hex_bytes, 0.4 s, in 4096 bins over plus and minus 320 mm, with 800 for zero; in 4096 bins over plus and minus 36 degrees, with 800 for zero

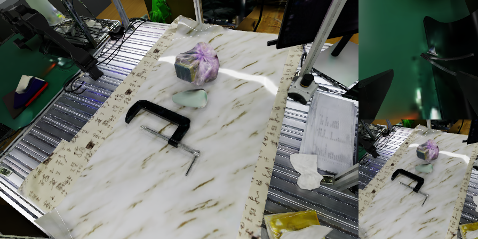R -1063 627 1085, -29 94 20, 59 1 80, 86. Camera 686, -15 83 53, 98 18 0

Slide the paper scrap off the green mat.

80A7FD8157FC80B7CD000
